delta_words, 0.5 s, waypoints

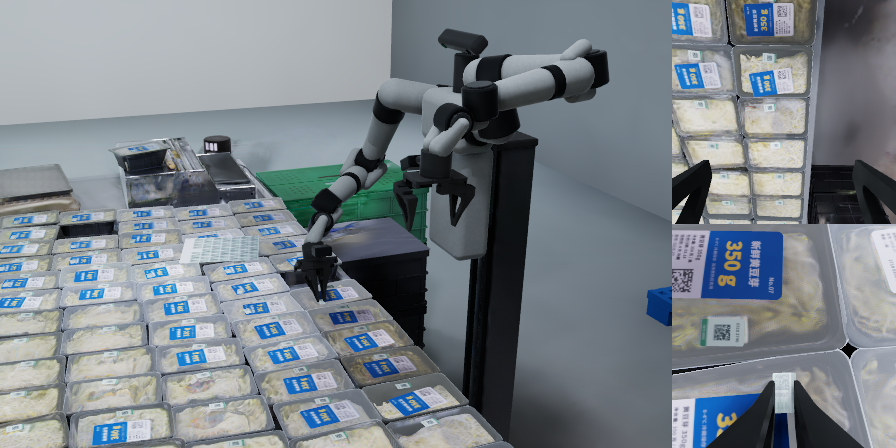R -38 812 1703, 16 77 -62, -97 -1 -26, 12. L 176 481 1327, -3 100 -1, 94 3 34, 89. Camera 878, 0 34 94, 100 0 0

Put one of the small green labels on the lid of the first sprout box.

R left 1 up 5 tipaway 0 open 13 L right 0
